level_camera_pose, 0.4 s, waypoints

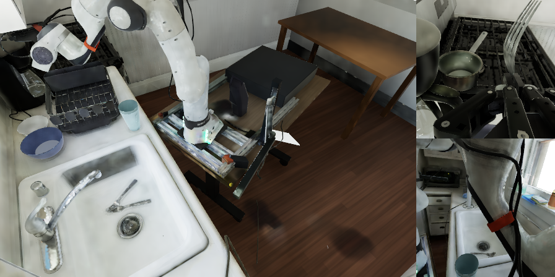R -785 571 1135, -45 31 84, 86 -10 50, 6. Camera 864, 0 74 67, 100 0 0
R304643534455531584586490550006

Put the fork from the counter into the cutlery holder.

R298650536451527583583486554000
